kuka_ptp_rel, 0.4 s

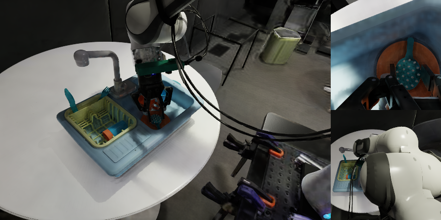R joints -25 41 24 -101 3 111 33, 529 33 63, -44 34 -83, 61 79 0, 38. Camera 319 436 547, 29 -65 -70, -86 -49 10

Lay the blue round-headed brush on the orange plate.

PTP_REL {A1 0.12, A2 0.17, A3 -0.02, A4 0.29, A5 -0.16, A6 -0.12, A7 -0.07}
GRIP(53.1)
